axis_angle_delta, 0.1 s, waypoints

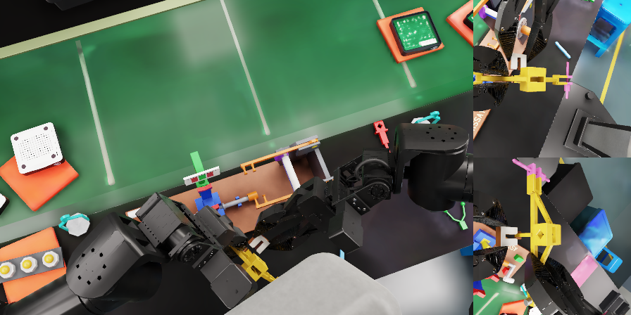R 255 -50 207, -9 76 -64, 74 48 47, 28. L 250 4 236, -14 -33 -93, -41 88 -25, 8. Camera 153 38 1142, 28 -9 -96, -32 -95 0

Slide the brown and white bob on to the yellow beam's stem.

right position: -0.4 0.4 -0.2; rotation: 0.28 0.65 0.71 0.2; gripper: 1.4
left position: 0.0 0.1 0.0; gripper: 0.0
